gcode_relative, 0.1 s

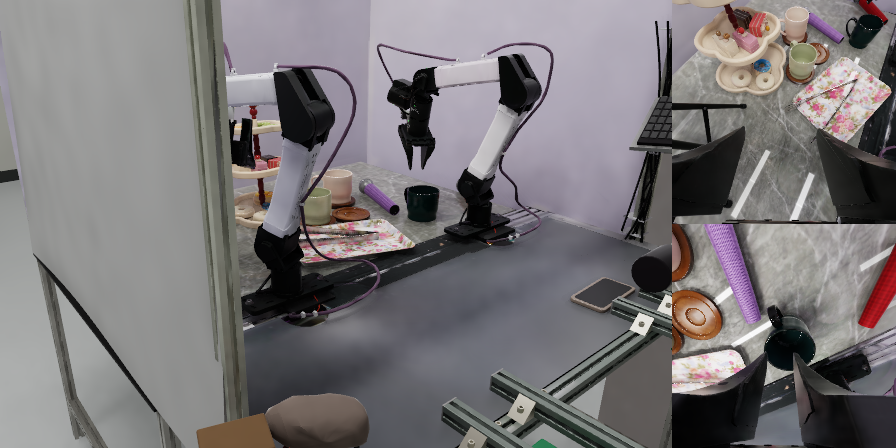R 215 -283 153, 32 -21 -92, -52 -86 2, 34. L 249 269 250, 44 -83 -35, -88 -47 0, 85. Camera -881 879 583, 73 -58 -36, -62 -78 0

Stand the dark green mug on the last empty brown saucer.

T1 G91 G1 X-12.4 Y-4.9 Z-4.5 A0.0 B0.0 C0.2 S36.0
T2 G91 G1 X0.0 Y0.0 Z0.0 A0.0 B0.0 C0.0 S86.3
